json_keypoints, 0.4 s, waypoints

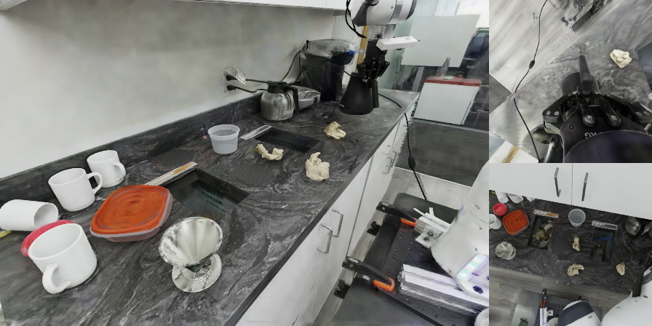R 418 -511 179, 2 -4 -100, 59 81 -2, 20. Camera 134 575 402, 59 -64 -50, -75 -66 -4
{"arm": {"points": [415.4, -505.8, 298.8, 405.9, -526.8, 179.4, 429.4, -494.4, 178.5]}}

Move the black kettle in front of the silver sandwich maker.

{"arm": {"points": [421.3, -542.0, 247.4, 418.8, -552.2, 127.4, 430.3, -535.6, 127.4]}}
